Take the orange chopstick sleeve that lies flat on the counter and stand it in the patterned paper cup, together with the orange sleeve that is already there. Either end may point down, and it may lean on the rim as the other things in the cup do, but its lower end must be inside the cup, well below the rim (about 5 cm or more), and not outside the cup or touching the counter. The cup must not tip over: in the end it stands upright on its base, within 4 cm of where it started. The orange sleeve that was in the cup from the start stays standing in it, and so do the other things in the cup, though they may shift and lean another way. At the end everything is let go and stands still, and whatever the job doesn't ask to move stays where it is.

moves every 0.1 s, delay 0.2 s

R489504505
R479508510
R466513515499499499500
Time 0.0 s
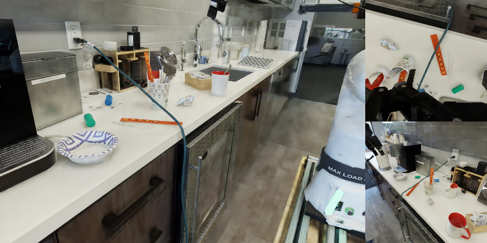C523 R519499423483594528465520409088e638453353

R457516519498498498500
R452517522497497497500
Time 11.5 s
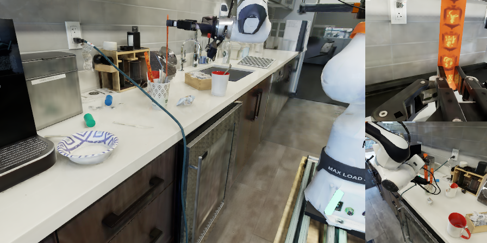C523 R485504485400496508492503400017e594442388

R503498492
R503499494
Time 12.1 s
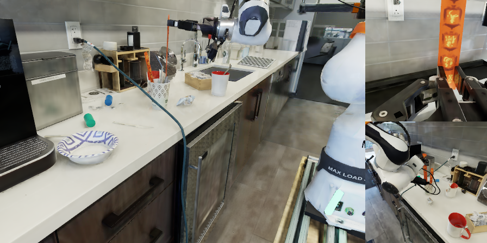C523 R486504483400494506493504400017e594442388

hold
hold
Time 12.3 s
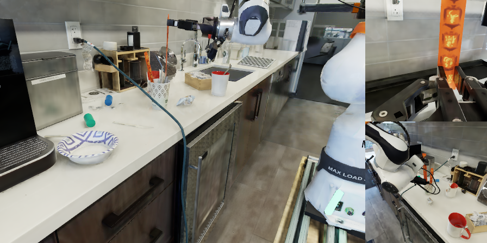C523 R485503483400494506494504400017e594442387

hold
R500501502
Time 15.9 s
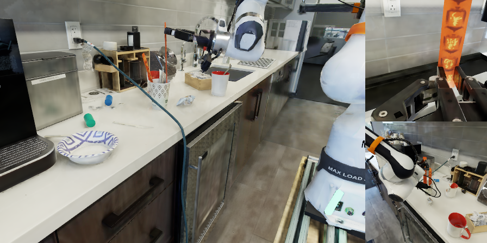C523 R483510483401484504495504400018e590445397

R503489505500500505490
R504492506500500507490
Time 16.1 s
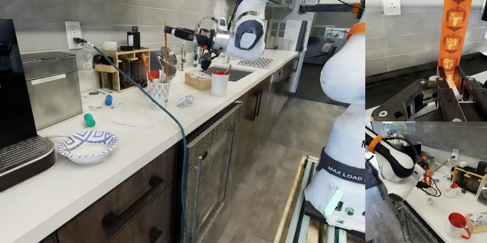C523 R483508483401483504495505400018e591444396

R504496506499499507490
R503501506499499507490
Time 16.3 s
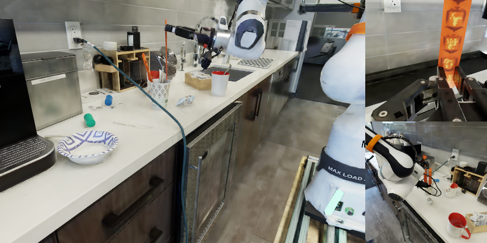C523 R484507483402481504495506400018e591444396

R501504505500500505490
R500504505500500504490
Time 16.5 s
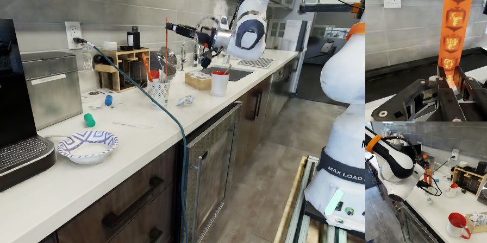C523 R485506483402479504495505400018e591445397

R500502505500500503490
R500501504
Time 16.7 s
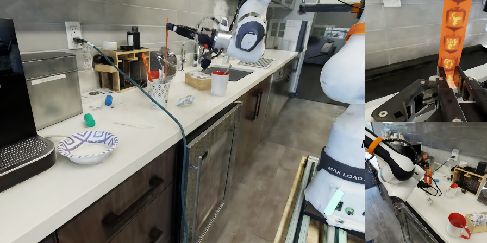C523 R485507484403478504495504400018e591445398

R500500505
R500501504
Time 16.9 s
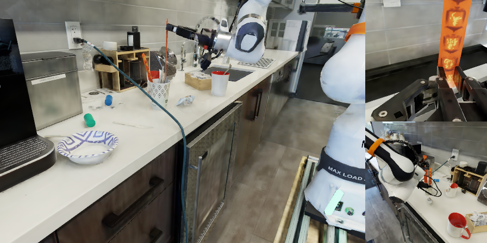C523 R485507484403477504495504400018e590445398

R499501504
R498501503
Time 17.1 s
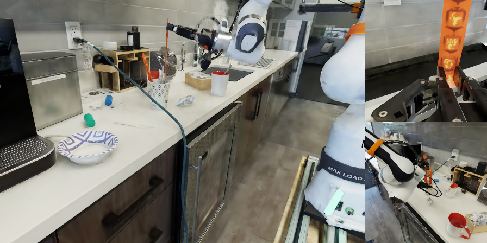C523 R485507484403476504495504400018e590445399

R497500502
R497499501
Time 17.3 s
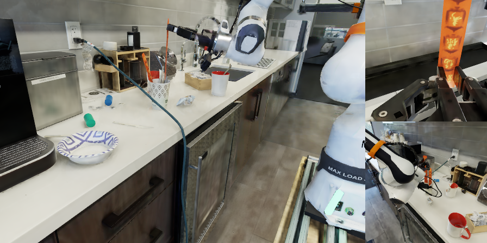C523 R485507484403476504495504400018e590445400

R498499500
R498499499
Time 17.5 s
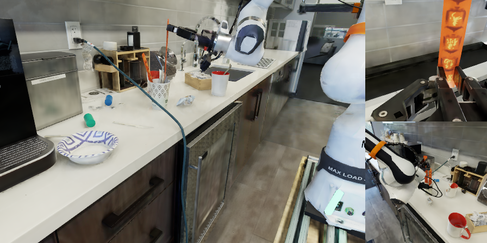C523 R485507485403475504495504400018e590446400

hold
hold
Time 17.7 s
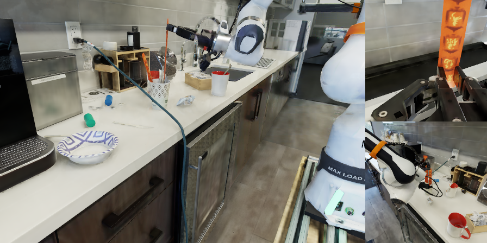C523 R485507485403475504495504400018e590446400

hold
hold
